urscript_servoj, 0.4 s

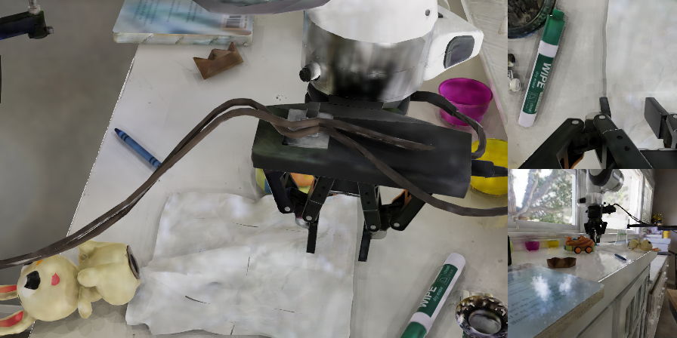R joints 4 1 -22 -123 2 124 -83, 513 -162 38, -2 2 -100, -91 42 2, 40. Camera 333 -595 487, 19 76 -62, 97 -24 0
servoj([0.0720, 0.0227, -0.3859, -2.1382, 0.0313, 2.1565, -1.4503])
rq_move(139)

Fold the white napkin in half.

servoj([0.0699, 0.0426, -0.3899, -2.1160, 0.0272, 2.1691, -1.4792])
